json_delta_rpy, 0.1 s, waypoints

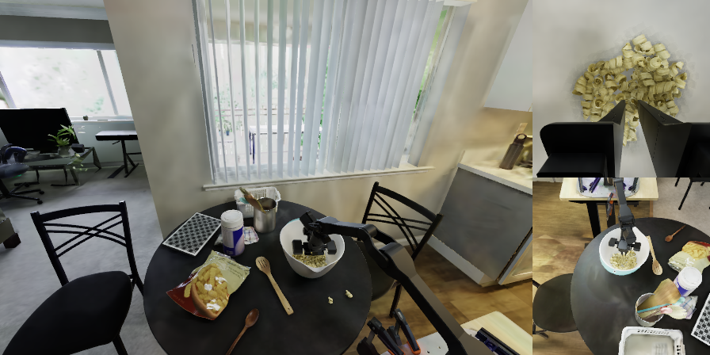R 570 115 78, 36 -6 -93, -23 -97 -3, 13. Camera -83 519 810, 87 -25 -42, -27 -96 1

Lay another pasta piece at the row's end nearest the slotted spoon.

{"arm": {"position": {"x": -33.5, "y": 16.3, "z": 67.8}, "rotation": {"roll": 0.1, "pitch": -0.3, "yaw": -0.3}, "grip": 0.12}}
